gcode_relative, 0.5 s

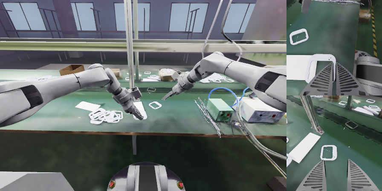R 500 -158 111, 48 38 -79, 62 -78 0, 69. L 328 39 57, 14 -50 -86, -97 -22 -3, 6. Base. Camera -240 26 551, 86 0 -50, 0 -100 1

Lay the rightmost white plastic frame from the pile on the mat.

T1 G91 G1 X-3.3 Y-31.9 Z21.2 A0.0 B-0.3 C-0.3 S70.0
T2 G91 G1 X-1.7 Y-60.6 Z-1.0 A-2.7 B-0.1 C-0.2 S0.0
